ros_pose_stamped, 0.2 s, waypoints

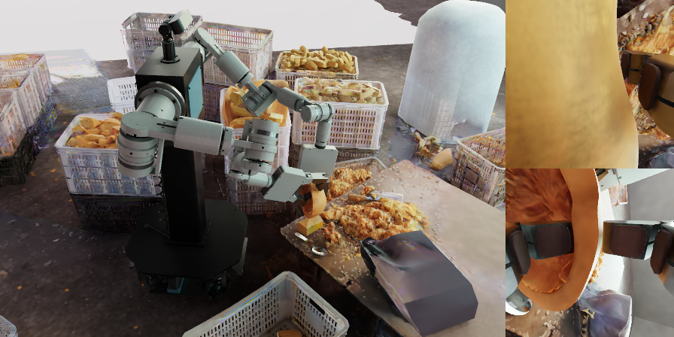R 592 35 522, 75 47 -46, 52 0 85, 4. L 543 104 406, -11 -11 -99, 98 17 -13, 102. Camera 456 -1499 1675, -9 82 -56, 99 10 0
right_pose: {position: {x: 0.5922, y: 0.0351, z: 0.5218}, orientation: {x: 0.516, y: 0.682, z: 0.483, w: 0.187}}
right_gripper: {position: 0.0036}
left_pose: {position: {x: 0.5431, y: 0.1041, z: 0.4057}, orientation: {x: -0.638, y: -0.765, z: 0.080, w: 0.006}}
left_gripper: {position: 0.1017}

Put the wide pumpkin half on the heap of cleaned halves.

right_pose: {position: {x: 0.5921, y: 0.0348, z: 0.5215}, orientation: {x: 0.516, y: 0.682, z: 0.483, w: 0.188}}
right_gripper: {position: 0.0000}
left_pose: {position: {x: 0.5432, y: 0.1042, z: 0.4037}, orientation: {x: -0.641, y: -0.764, z: 0.077, w: 0.008}}
left_gripper: {position: 0.1011}
